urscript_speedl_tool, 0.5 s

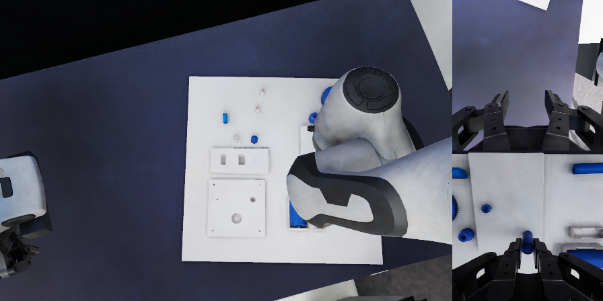R 180 911 252, 0 100 1, -2 1 -100, 15. L -273 686 85, 2 100 -3, 30 -3 -95, 44. Camera 990, 0 96 28, 100 0 0

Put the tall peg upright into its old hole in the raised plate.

speedl(in_tool([0.000, 0.000, 0.001, 0.00, 0.00, 0.00]), a=5) # right
rq_move(254) # right
speedl(in_tool([0.000, 0.000, 0.000, 0.00, 0.00, 0.00]), a=5) # left
rq_move(122) # left
